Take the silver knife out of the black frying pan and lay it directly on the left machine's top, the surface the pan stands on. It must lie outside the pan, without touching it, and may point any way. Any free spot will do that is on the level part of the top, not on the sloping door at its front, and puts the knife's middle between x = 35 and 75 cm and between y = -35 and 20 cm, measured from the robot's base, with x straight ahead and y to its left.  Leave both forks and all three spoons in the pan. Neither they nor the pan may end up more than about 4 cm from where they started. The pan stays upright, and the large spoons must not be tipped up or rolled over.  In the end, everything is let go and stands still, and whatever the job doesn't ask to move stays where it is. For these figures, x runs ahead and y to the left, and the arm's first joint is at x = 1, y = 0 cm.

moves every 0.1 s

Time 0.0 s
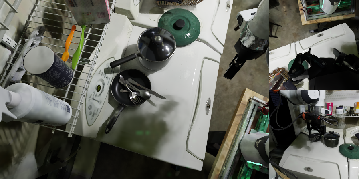C574 R596646310513598487439497421088e664547231

R487504497500500500462
R474508494500499499462
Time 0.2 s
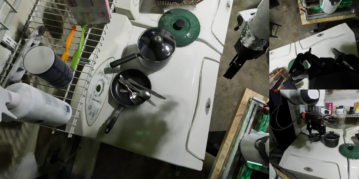C574 R596646310513598487439498421080e663547231

R460512491500499499464
R451514490500499499475
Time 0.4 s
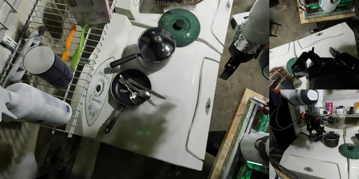C574 R593647309513598488440498420065e662546232

R454513492499500499485
R453512494499500499495
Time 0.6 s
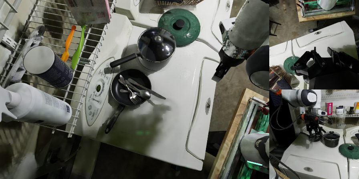C574 R585650306514598488441499419049e658546235

R452511495
R450511495
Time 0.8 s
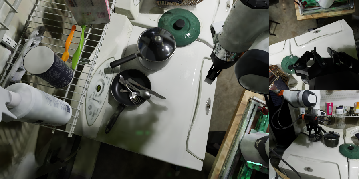C574 R579652305514598488441499419049e654545237

R448512493499500499500
R447513493
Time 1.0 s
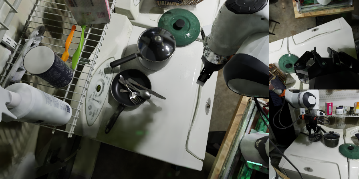C574 R572654304515598488442499419049e649545240

R447513493
R447515493499500499500
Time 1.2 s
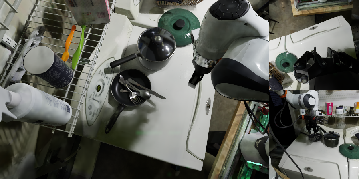C574 R565656302515598488442499418049e644546242

R447516493
R448516493
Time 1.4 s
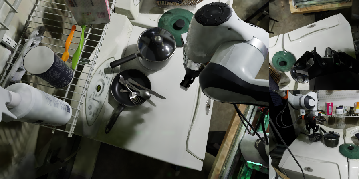C574 R559659301516598488443499418049e639546245

R449519493500500499500
R450522493
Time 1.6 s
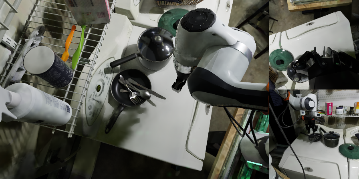C574 R552661300516598488443500418049e634547247

R451524493499500499500
R455529494
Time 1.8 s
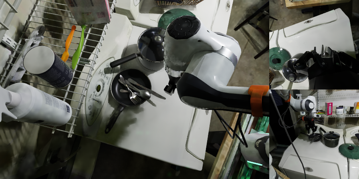C574 R548664299517598488444500417049e630548249

R460531495499500499500
R466530497
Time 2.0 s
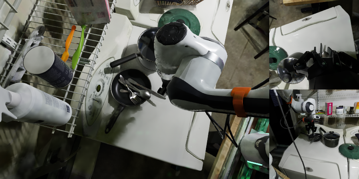C574 R542670298518598488445500417049e623551252

R472525497
R479521499
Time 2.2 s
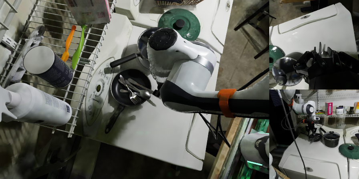C574 R539673297518598488445500417049e620552253

R484517499
R487514499
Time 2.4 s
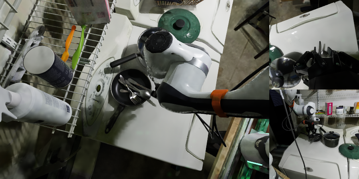C574 R537677297519598488445500417049e617554254

R489512499
R490510499
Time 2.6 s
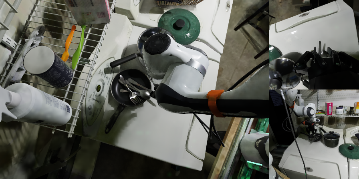C574 R537679297519598488445500417049e616554255

R491509498
R491509498
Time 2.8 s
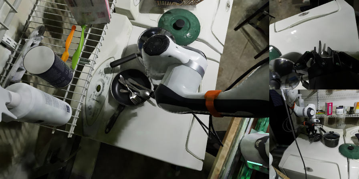C574 R536681297519598488445500417049e615555255

R491509498500501500500
R491507498
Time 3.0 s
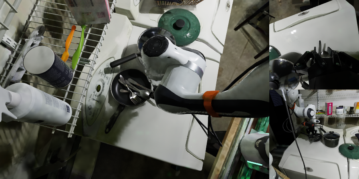C574 R536682297519597488445500416049e614555256

R492504498
R493501499
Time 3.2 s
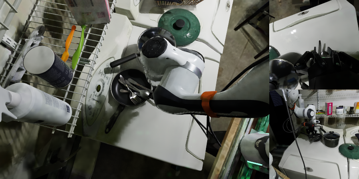C574 R536683297519597488445500416049e614556256

R493500499
R494499500
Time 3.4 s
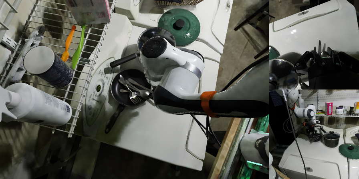C574 R535683297519597488445500416049e613556256

R494499499
R495499499
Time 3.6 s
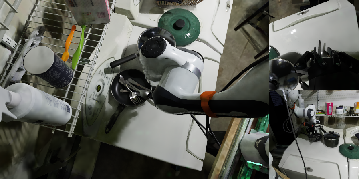C574 R535683297519598488445500417049e613556256

R496500499
R498500500
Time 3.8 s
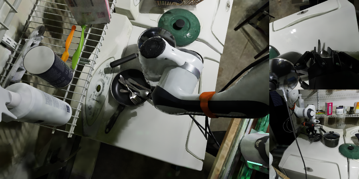C574 R534682297518598488444501417049e613556256

hold
hold
